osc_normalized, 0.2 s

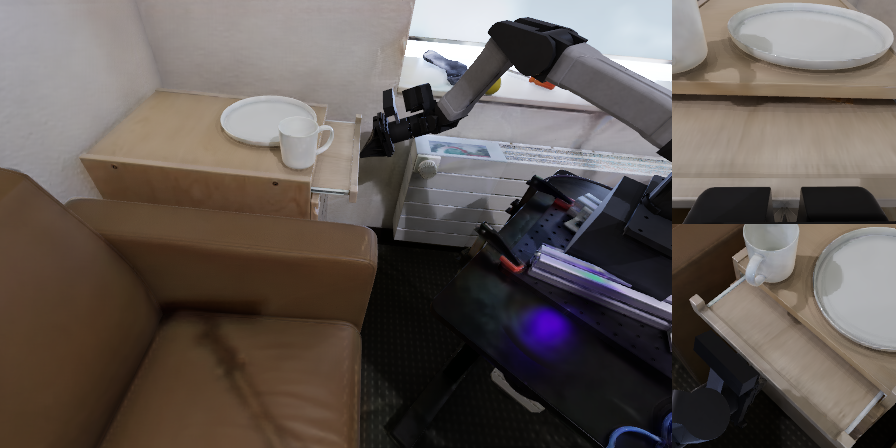R 597 0 -47, 70 57 -43, 65 -76 4, 0. Camera 111 636 474, 47 -52 -71, -70 -71 6

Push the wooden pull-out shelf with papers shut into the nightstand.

[0.124, 0.100, -0.004, 0.016, -0.029, -0.001, 1.00]
